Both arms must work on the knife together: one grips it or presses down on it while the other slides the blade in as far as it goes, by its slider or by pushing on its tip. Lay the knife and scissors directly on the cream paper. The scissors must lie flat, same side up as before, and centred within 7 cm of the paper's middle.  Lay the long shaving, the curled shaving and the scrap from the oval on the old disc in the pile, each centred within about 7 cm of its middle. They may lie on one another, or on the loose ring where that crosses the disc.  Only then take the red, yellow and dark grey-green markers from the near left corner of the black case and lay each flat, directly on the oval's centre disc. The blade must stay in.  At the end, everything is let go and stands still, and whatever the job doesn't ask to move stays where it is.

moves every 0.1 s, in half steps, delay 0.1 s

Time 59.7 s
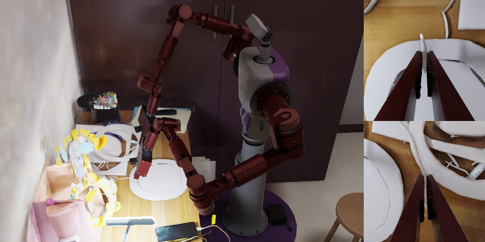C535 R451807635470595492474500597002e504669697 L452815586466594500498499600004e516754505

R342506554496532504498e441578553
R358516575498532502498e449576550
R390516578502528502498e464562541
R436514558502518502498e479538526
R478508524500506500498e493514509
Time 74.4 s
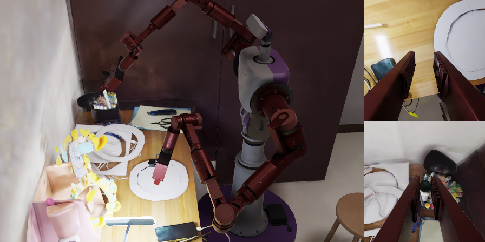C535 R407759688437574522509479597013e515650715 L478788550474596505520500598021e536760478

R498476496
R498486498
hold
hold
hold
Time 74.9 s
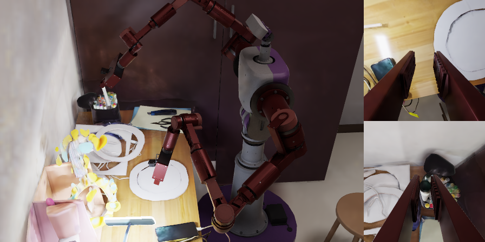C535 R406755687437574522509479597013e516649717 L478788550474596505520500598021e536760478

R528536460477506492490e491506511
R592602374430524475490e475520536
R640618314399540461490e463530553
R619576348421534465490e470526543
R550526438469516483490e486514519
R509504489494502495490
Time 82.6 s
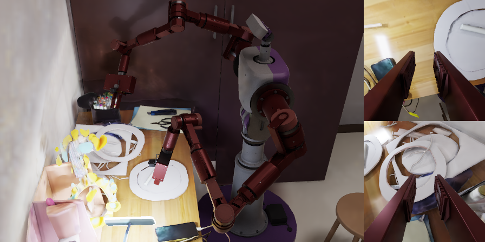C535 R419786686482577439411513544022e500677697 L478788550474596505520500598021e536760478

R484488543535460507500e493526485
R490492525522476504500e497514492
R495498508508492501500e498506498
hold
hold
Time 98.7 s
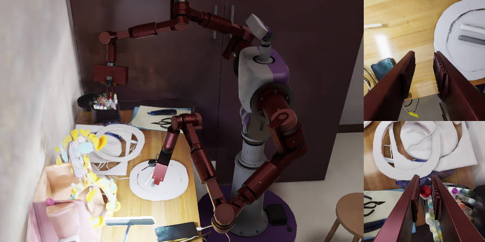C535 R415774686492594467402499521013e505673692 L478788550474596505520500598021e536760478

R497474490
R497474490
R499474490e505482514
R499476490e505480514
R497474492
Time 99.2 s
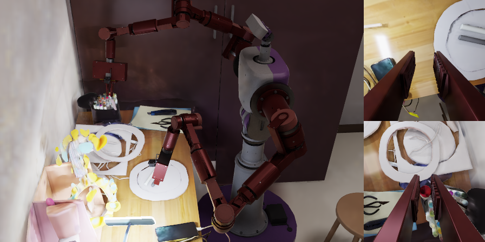C535 R415768683493594467402499520013e506670692 L478788550474596505520500598021e536760478

R497474490
R497474490
R497474490
R497474490
R497474490
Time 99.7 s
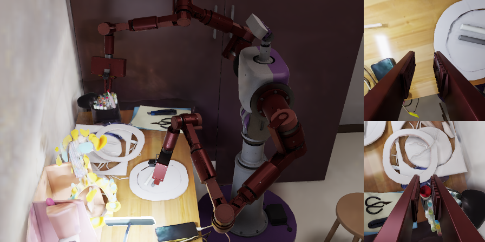C535 R414761680492594467402499520013e507668693 L478788550474596505520500598021e536760478

R497474492
R498486496e503488512
R500496498e501490512
hold
hold
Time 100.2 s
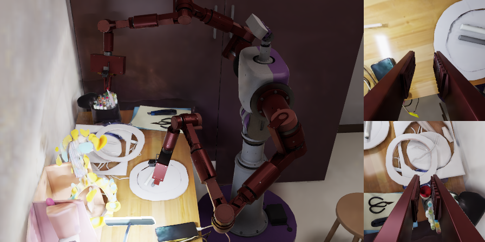C535 R414757678493594467402499520013e508667694 L478788550474596505520500598021e536760478

hold
hold
hold
hold
hold
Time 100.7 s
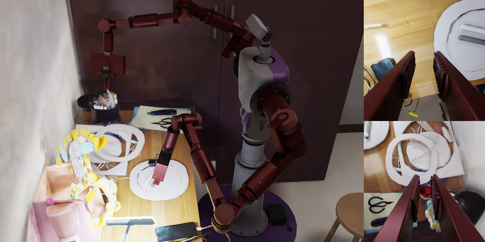C535 R414757678493594467402499520013e508667694 L478788550474596505520500598021e536760478

R500504496496502500490e498500502
R504512480490506497490e498502502
R508526459482510494490e496504504
R514536439475516490490e492506503
R519544423467522485490e491510505
R520546411461528482490e489510505
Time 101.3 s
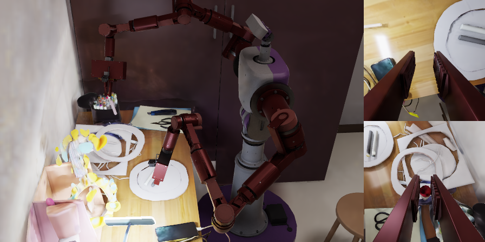C535 R416762668493588453405508529013e507667695 L478788550474596505520500598021e536760478

R523546402456536478490e489510505
R526542394452542473490e487512507
R528540392451546465490e485514509
R526536396452552459490e483518510
R525536406452556455490e483516510
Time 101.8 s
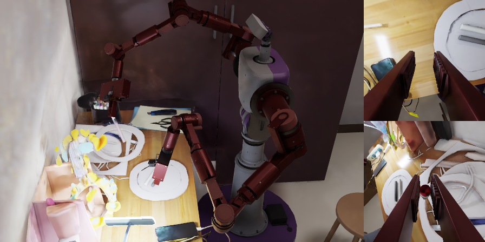C535 R423773640489563423429549551012e504671697 L478788550474596505520500598021e536760478

R524536416452558449490e483518510
R527540428455562442490e483520510
R532546441460562436490e483518512
R541554452462562432490e483520512
R552560459464562428490e483520514
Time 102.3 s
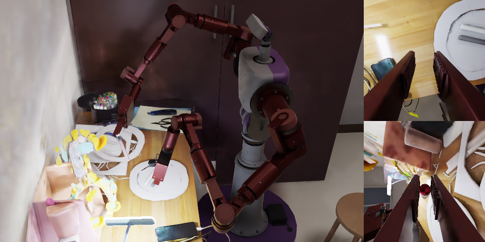C535 R430784620466540415498590543012e499675700 L478788550474596505520500598021e536760478

R563566470471558425490e485520515
R577568475475556423490e485518515
R590570480479552424490e485520513
R604566482483546426490e487520513
R614560484487542428490e487518513
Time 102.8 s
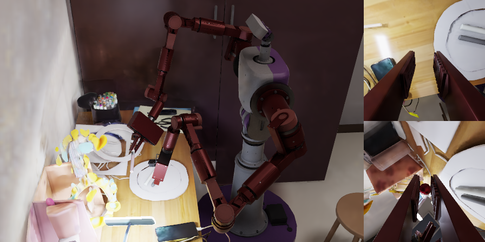C535 R450802612454549426573569501013e495680704 L478788550474596505520500598021e536760478

R616550487488536433490e489516513
R616538487492532439490e489516511
R610528488495526445490e491514509
R597520489494522453490e493512507
R581512491497516464490e493510505
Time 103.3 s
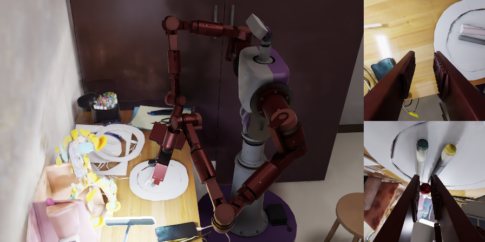C535 R480813609467567434594517470013e493684707 L478788550474596505520500598021e536760478

R559506495498510474490e495506506
R534502497499506486490e498504504
R512502499e498502500
hold
hold
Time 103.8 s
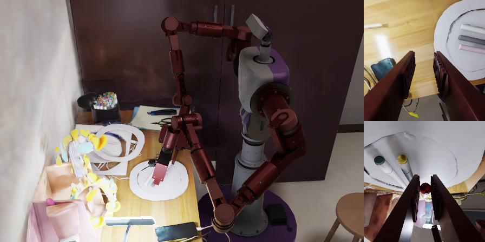C535 R491815608474572435593500463013e492686707 L478788550474596505520500598021e536760478

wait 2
R500512500
R500522500
R502516500
R502514500
R500518500
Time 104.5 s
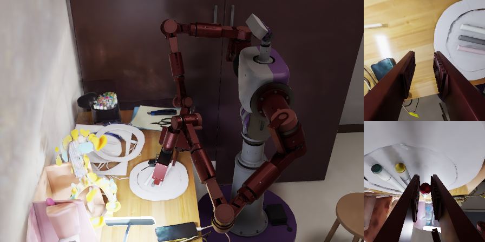C535 R491818608474572436593500462013e491689707 L478788550474596505520500598021e536760478

R500518500
R502512500
R502510500
R500506500500500500514
R500502498500500500509
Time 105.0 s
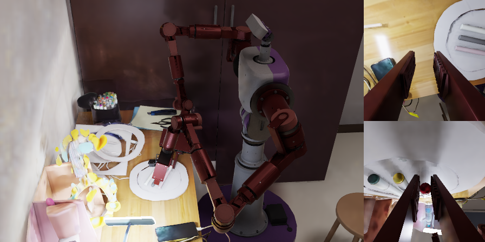C535 R491821608474572436593500462016e490692706 L478788550474596505520500598021e536760478

hold
hold
R500490504
R501480506
R501476506
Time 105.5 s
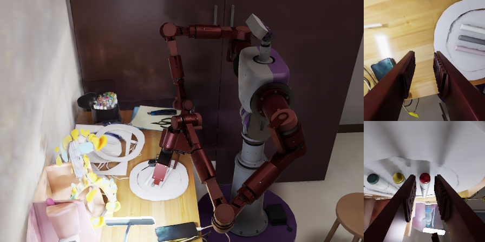C535 R491821608474572435593500462022e490691707 L478788550474596505520500598021e536760478

R501476506
R502476504
R501476506
R500486504
hold
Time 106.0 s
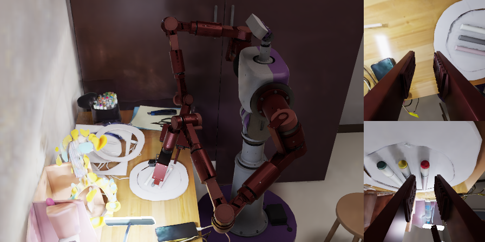C535 R492815610474572435593500463022e492685709 L478788550474596505520500598021e536760478

hold
hold
R496472518e508472523
R493410554e534408565
R501366574e564368594
R507386559e563392578
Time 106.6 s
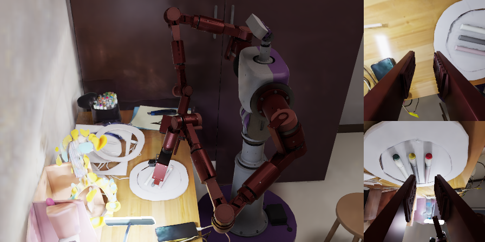C535 R492802617474572436593499463022e495675716 L478788550474596505520500598021e536760478

R498448526e533452537
R497490506
R500500500
hold
hold
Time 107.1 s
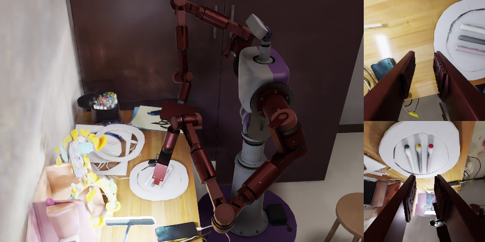C535 R492791622474572435593500463022e503663725 L478788550474596505520500598021e536760478

hold
hold
hold
hold
hold
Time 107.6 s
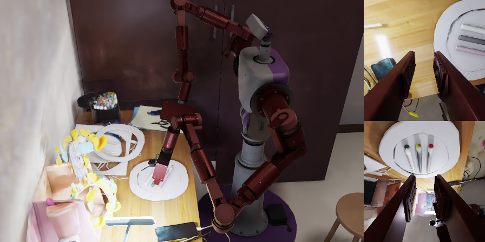C535 R492791622474572435593500463022e503663725 L478788550474596505520500598021e536760478

hold
hold
hold
hold
hold
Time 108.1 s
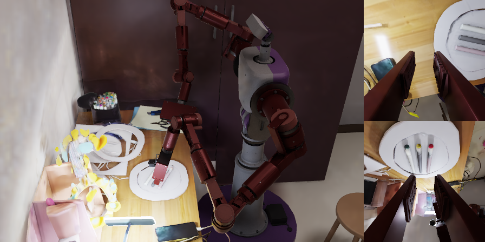C535 R492791622474572435593500463022e503663725 L478788550474596505520500598021e536760478

done
